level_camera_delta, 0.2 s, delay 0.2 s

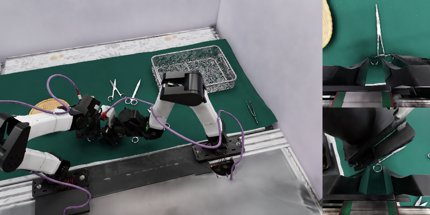R -236 989 640, -91 35 23, 25 0 97, 43. L -285 990 642, -5 86 50, 99 0 11, 43. Camera 1008, 0 78 62, 100 0 0

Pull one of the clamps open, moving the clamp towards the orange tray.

R503505501500500498457 L497504496498500501457
